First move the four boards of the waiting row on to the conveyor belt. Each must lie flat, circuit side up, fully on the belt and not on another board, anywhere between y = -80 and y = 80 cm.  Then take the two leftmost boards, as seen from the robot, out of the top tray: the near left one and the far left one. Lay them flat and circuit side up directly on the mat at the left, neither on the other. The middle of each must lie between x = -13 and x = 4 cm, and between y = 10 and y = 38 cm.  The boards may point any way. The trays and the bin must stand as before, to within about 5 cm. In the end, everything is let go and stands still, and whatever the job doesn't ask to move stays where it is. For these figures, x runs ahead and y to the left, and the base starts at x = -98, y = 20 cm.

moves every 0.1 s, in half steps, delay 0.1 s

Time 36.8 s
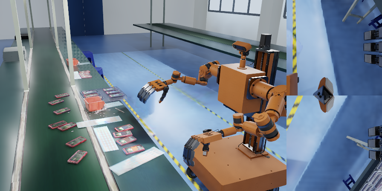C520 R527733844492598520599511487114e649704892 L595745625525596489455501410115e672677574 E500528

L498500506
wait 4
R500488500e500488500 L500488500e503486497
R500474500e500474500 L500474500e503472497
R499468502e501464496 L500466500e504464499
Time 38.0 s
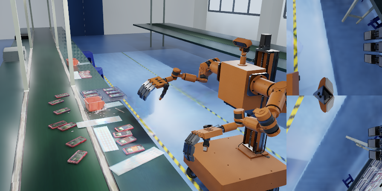C520 R527725844492598520599511488114e649696893 L595737625525596489455502411115e671669574 E500528

R500462500e501462496 L500464500e503460499
R500466500e500460494 L500464500e506462500
R500464500e500458494 L500462500e506460500
R500464500e501460496 L500464500e504460499
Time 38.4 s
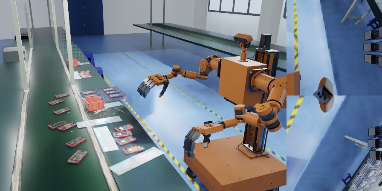C520 R527718844492598520599510488114e649689893 L595730625525596489455502411115e672662574 E500528

R500466500e501460492 L500466500e504460501
R500462500e501458492 L500464500e504458499
R500464500e501460496 L500464500e504460499
R500464500e501462498 L500464500e503462499
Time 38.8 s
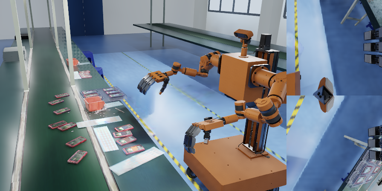C520 R527711844492598520599510488114e649682893 L595723625525596489455502410115e672655574 E500528

R500466500e500462494 L500464500e504462499
R500462500e500458494 L500462500e504460499
R500464500e501460498 L500464500e503460499
R500468500e500460494 L500466500e504462501
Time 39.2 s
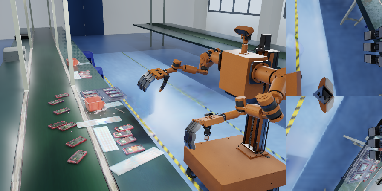C520 R527704844492598520599510488114e649675893 L595716625525596489455502411115e672649574 E500528

R500464500e500458494 L500464500e504458499
R500464500e501460496 L500464500e504460499
R499466502e501460492 L498464499e506462500
R500462500e501458492 L500462500e506458500
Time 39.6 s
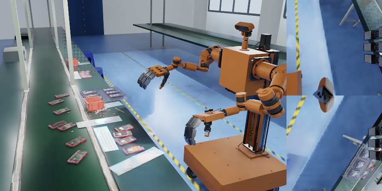C520 R527698844492598520599510488114e649668893 L595709625525596489455502411115e671642574 E500528

R500462500e500460494 L500464500e504460499
R500464500e501462498 L500464500e503462499
R500474500e500468494 L500472500e504468499
R500484500e500480494 L500484500e504480499
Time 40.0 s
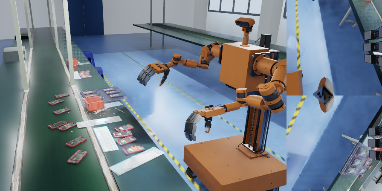C520 R527690844492598520599511488114e649662893 L595702626525596489455502411115e672635574 E500528

R500496500e500490494 L498496499e504492499
Re501492492 Le506494502
Re501492492 Le506494502
Re501492492 Le506494502
Re501492492
Re501492492
Re501494492
Re501494492
B505500500
B510500499
B515501498
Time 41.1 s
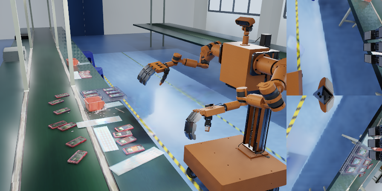C520 R527690844492598520599511488114e649660893 L595701625525596490455502411115e671634574 E500528

B518501497
B520501497
B520501497
B520502497
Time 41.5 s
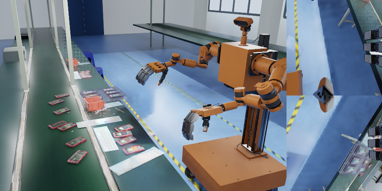C520 R523690843492598520599511487114e646660892 L591701624525596489455502411115e667634573 E500528

B520502497
B520502497
B520502497
B520502497
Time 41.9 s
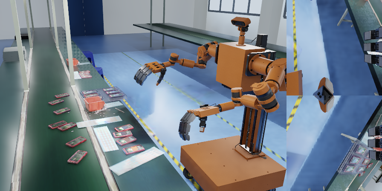C520 R519690842492598520599511487114e642660890 L586701623525596489454502411115e662634571 E500528

B519502497
B519503496
B519503496
B520503496
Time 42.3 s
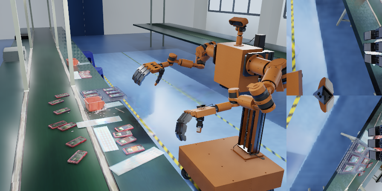C520 R515690841492598520598511486114e638660889 L580701622525596489454502411115e656634569 E500528

B520503497
B520502497
B520502497
B520502497
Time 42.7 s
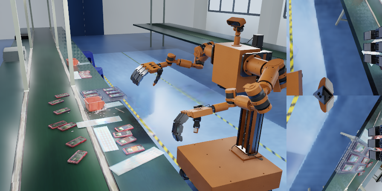C520 R511690840492598520598511486114e635660887 L575701620524596489453502412115e651634568 E500528

B520502497
B520502497
B519503497
B519503496
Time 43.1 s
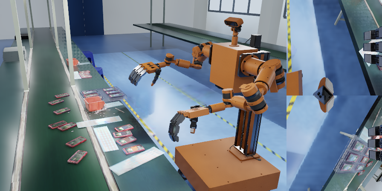C520 R507690840493598520598511485114e631660885 L570701619524596489453502412115e645634566 E500528

B519503496
B520502496
B520502497
B520502497
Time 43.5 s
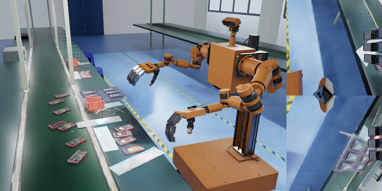C520 R504690839493598520598511484114e627660884 L565701618524596489452502412115e640634564 E500528

B520502497
B520502497
B520503496
B519503496
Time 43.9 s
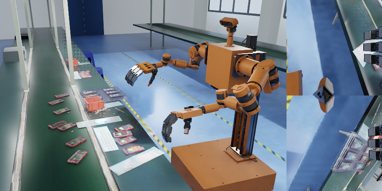C520 R500690838493598520598511484114e624660882 L560701617524596489452502412115e634634563 E500528

B519503496
B519502497
B520502497
B520502497
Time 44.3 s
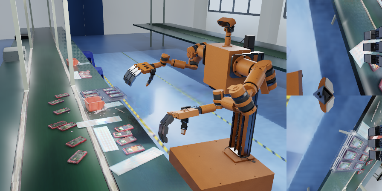C520 R496690837493598520598511483114e620660881 L555701616524596488451502413115e629634561 E500528

B520502497
B520502496
B520502496
B520502496
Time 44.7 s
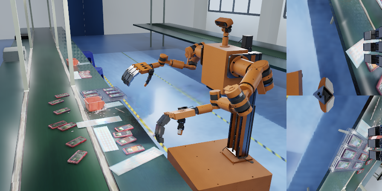C520 R492690836493598520598511483114e616660879 L549701615524596488451502413115e623634560 E500528

B519502497
B519502497
B519502497
B520502497
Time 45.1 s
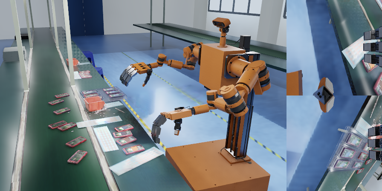C520 R488690836493598520598511482114e613660878 L544701614524596488450502413115e618634558 E500528

B520502496
B520502496
B520502497
B520502497
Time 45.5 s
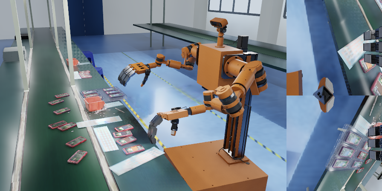C520 R484690835493598520598511482114e609660876 L539701613524596488450502413115e612634557 E500528

B519502497
B519502497
B519502496
B520502496
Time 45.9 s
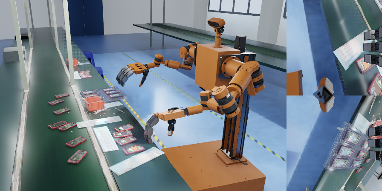C520 R480690834493598520598511481114e605660875 L534701611524596488449502414115e607634555 E500528

B520502496
B520502497
B520502497
B520502497
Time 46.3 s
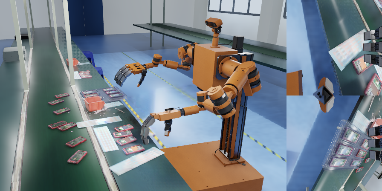C520 R476690833493598520598511481114e602660873 L528701610524596488449502414115e601634554 E500528

B520502497
B520502496
B519502496
B519502496
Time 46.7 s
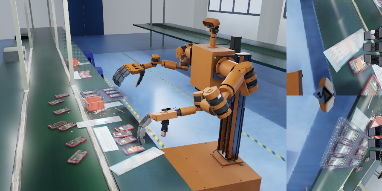C520 R472690833494598520597511480114e598660872 L523701609524596488448502414115e595634552 E500528

B519501497
B520501497
B520501497
B520501497
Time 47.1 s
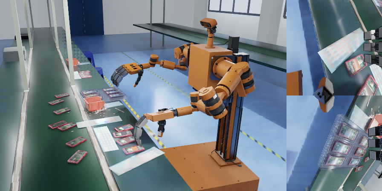C520 R468690832494598520597511479114e594660871 L518701608524596488448502415115e590634551 E500528

B520501496
B520501496
B520501497
B520500497
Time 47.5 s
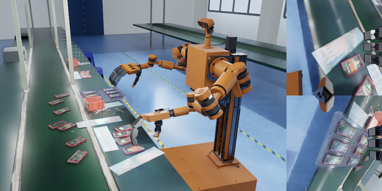C520 R464690831494598520597511479114e590660869 L513701607524596487447502415115e584634549 E500528

B520500497
B520500497
B520500496
B519500496
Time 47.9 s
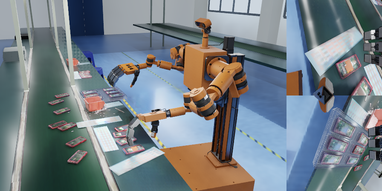C520 R460690830494598521597511478114e587660868 L507701606524596487447502415115e579634548 E500528

B519500496
B514500497
B510499499
B505499499
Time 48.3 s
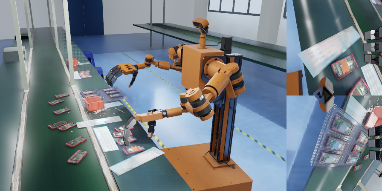C520 R457690830494598521597511478114e584660866 L503701605524596487446502416115e574634547 E500528

hold
hold
hold
L492514492502502500500
L483530484502504499500
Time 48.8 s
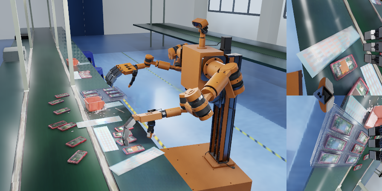C520 R456690830494598521597511478114e583660866 L502702605523596488446502416115e573634546 E500528

L482542479
L484548482500504500500e529530493
L491542487e528534495
L498534493
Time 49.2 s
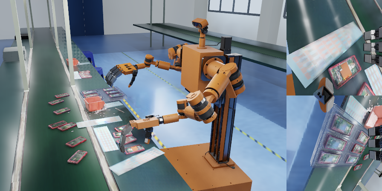C520 R457690830494598521597511478114e583660866 L498710601524596487444503417115e577637545 E500528

L497524495
L496518499
L498508500
hold
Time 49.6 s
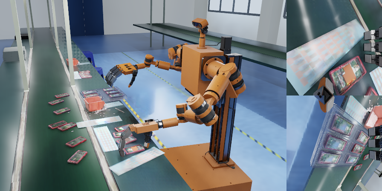C520 R456690830494598521597511478114e583660866 L497715600523596487444503417115e578640545 E500528

hold
hold
L493500502500500500472
L486500505500500500472
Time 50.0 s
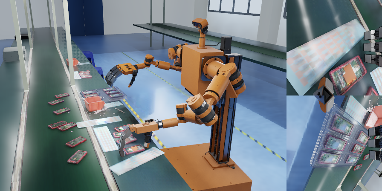C520 R457690830494598521597511478114e583660866 L497715600523596487444503417101e578640545 E500528

L491478504
L498458501
L500444500
L500438498e512482484
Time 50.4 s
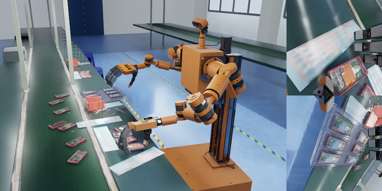C520 R457690830494598521597511478114e583660866 L496710602524596487443503418087e578638545 E500528

L499460498e513496489
L500492498
hold
hold
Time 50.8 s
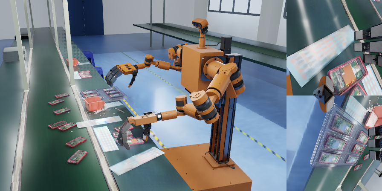C520 R457689830494598521597511478114e583660866 L495703601523596487444503417086e579636543 E500528

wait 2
L484498490500498500500
L466498477500496500500
L442498461500492500500
L422496448500490500500e501508504
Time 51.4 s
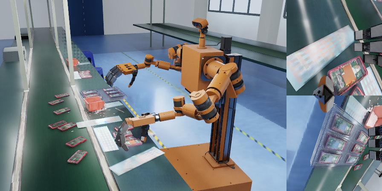C520 R457689830494598521597511478114e583660866 L491704598524596488446503416086e579635543 E500528

L413496442500490500500e501516506
L408498440500490500500
L406500438500488500500
L408496438500488500500e480518524
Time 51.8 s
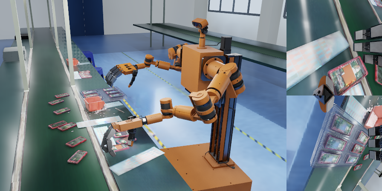C520 R456689830494598521597511478114e583660866 L472704584525596489453503412087e577637545 E500528

L407494442500490500500e479526528
L408498440502490500500
L409498441500490500500
L407496442500490500500
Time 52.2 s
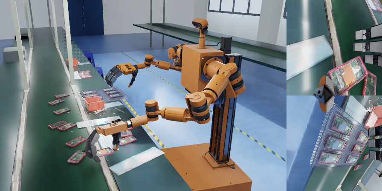C520 R456689830494598521597511478114e583660866 L452703571526596491460503408087e570640552 E500528

L410498447500490500500e454518561
L414504448500490500500e451520573
L441526465502494500500
L464542481
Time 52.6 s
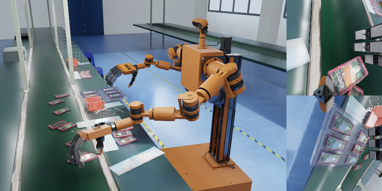C520 R456689830494598521597511478114e583660866 L434703559526596494467502405087e561642564 E500528

L479550487
L486556497
L495542497
L500524498
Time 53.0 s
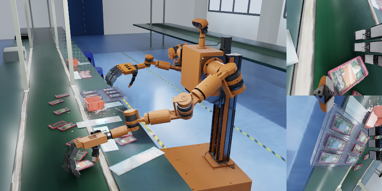C520 R457689830494598521597511478114e583660866 L429714557526596494468503405087e556645575 E500528

L500512500e500512516
Le502510509
hold
hold
